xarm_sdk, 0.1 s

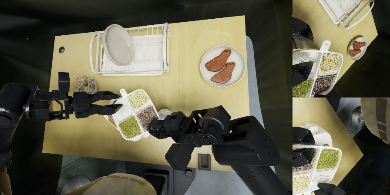R 247 -79 286, -15 77 -62, 74 50 45, 6. L 353 51 285, 16 -74 -65, -75 -52 41, 43. Camera 300 -199 852, 12 24 -97, 3 -97 -23
right.set_servo_cartesian([246.8, -79.0, 286.3, 144.0, -40.2, 149.1])
right.set_gripper_position(55)
left.set_servo_cartesian([353.1, 51.3, 284.6, 148.1, -39.6, -33.8])
left.set_gripper_position(396)

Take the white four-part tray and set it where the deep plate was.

right.set_servo_cartesian([246.9, -78.9, 286.4, 144.0, -40.1, 149.1])
right.set_gripper_position(0)
left.set_servo_cartesian([354.9, 54.1, 287.2, 148.4, -40.0, -34.0])
left.set_gripper_position(774)
